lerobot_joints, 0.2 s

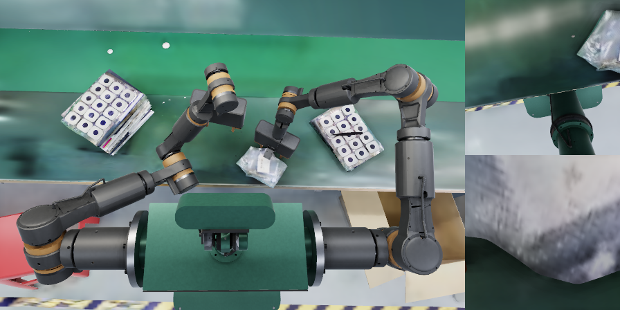R joints 10 87 129 88 -72 41 -79, 356 -161 15, 0 1 -100, 49 87 1, 71. L joints -137 -138 134 -87 -15 148 -61, 357 19 228, 0 -1 -100, -22 -97 1, 72. Camera -45 -5 1122, 33 -1 -94, 0 -100 1
{"right_j1.pos": 10.4, "right_j2.pos": 86.7, "right_j3.pos": 129.3, "right_j4.pos": 88.0, "right_j5.pos": -71.8, "right_j6.pos": 41.3, "right_j7.pos": -79.3, "right_grip.pos": 98, "left_j1.pos": -136.7, "left_j2.pos": -138.2, "left_j3.pos": 133.8, "left_j4.pos": -86.7, "left_j5.pos": -15.1, "left_j6.pos": 147.9, "left_j7.pos": -60.8, "left_grip.pos": 100}

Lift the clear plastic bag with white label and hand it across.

{"right_j1.pos": 11.4, "right_j2.pos": 87.2, "right_j3.pos": 128.5, "right_j4.pos": 90.4, "right_j5.pos": -72.7, "right_j6.pos": 40.0, "right_j7.pos": -77.7, "right_grip.pos": 96, "left_j1.pos": -136.7, "left_j2.pos": -138.2, "left_j3.pos": 133.8, "left_j4.pos": -86.7, "left_j5.pos": -15.1, "left_j6.pos": 147.9, "left_j7.pos": -60.8, "left_grip.pos": 100}
